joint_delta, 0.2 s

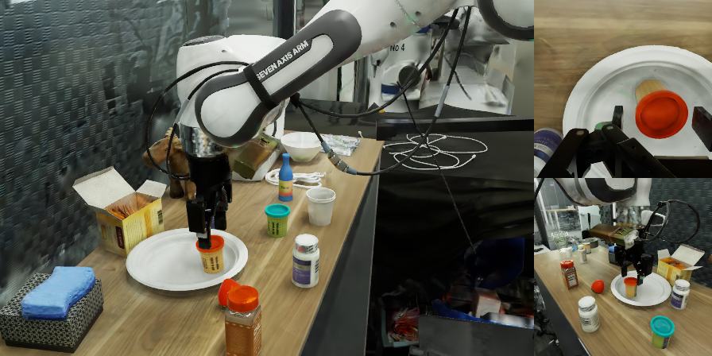R joints -9 14 -1 -113 -1 127 -4, 590 -99 70, -1 -1 -100, 7 100 -1, 63. Camera 286 742 569, 22 -89 -40, -97 -24 0

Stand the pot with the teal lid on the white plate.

R469447472477509474435510
